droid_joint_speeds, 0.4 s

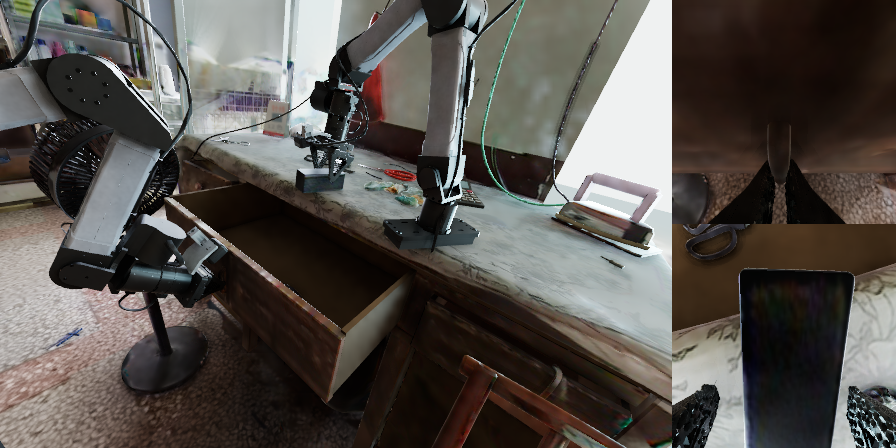R joints 23 103 66 -52 -10 -79, 276 -251 296, -5 15 -99, 98 22 -2, 80. L joints -78 162 45 82 -16 -10, 125 13 76, 42 -71 -56, -86 -51 0, 9. Camera -391 -21 498, 82 -35 -44, -32 -94 15

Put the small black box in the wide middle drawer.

[0.00, 0.04, -0.06, 0.10, 0.00, 0.00, 0.14, 0.00, 0.00, 0.00, 0.00, 0.00, 0.00, 1.00]
